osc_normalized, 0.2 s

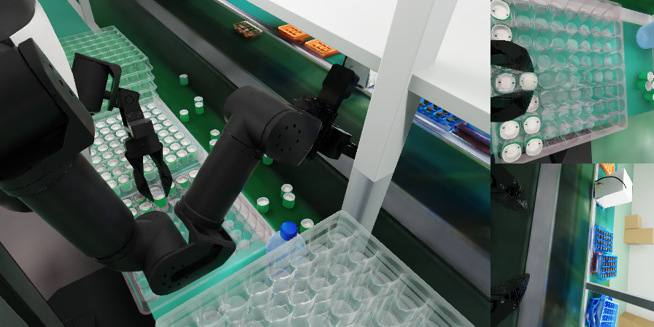R 594 -228 219, 80 11 -59, 15 -99 1, 92. L 208 25 50, -4 -50 -87, -100 9 0, 30. Camera 51 -633 756, 39 62 -68, 84 -54 -1

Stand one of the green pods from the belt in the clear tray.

[0.000, 0.000, 0.000, 0.000, 0.000, 0.000, -1.00, 0.000, 0.000, 0.000, 0.000, 0.000, 0.000, 0.08]
